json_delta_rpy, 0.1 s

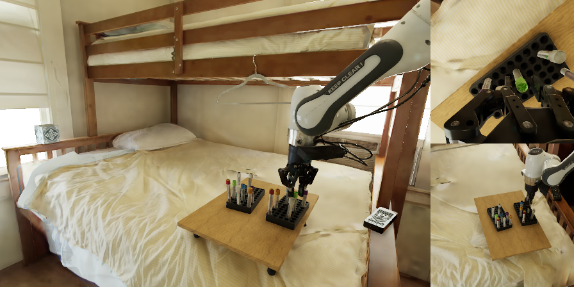R 510 -98 295, 0 0 -100, 47 88 0, 35. Camera 194 599 617, 69 -69 -22, -70 -71 3

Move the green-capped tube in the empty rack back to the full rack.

{"arm": {"grip": 0.35}}
